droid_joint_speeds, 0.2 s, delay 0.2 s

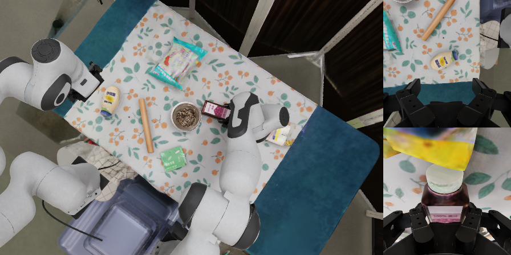R joints 8 42 2 -99 43 125 5, 593 -29 43, -21 55 -81, -94 -34 1, 58. L joints 8 -40 12 -153 8 113 59, 311 374 317, 0 0 -100, -100 0 0, 85. Camera 309 -86 1367, 11 9 -99, 64 -77 0

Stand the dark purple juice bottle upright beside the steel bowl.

[0.18, -0.45, -0.09, -0.36, -0.34, 0.18, 0.38, 0.78, 0.00, 0.00, 0.00, 0.00, 0.00, 0.00, 0.00, 0.00]
